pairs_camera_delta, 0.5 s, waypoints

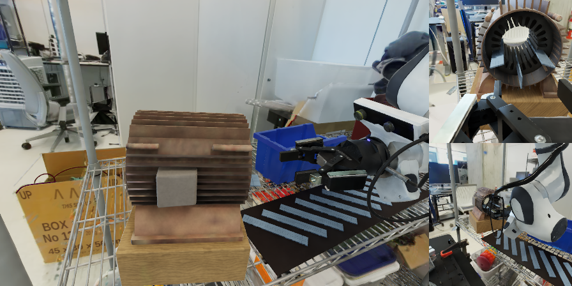R 142 43 394, -99 11 -6, -10 -44 89, 68. Camera 365, 7 -91 -42

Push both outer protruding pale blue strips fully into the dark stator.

position x=-8 y=+0 z=+7 rotation rx=-1.3 ry=+0.9 rz=+0.6 grip=-1
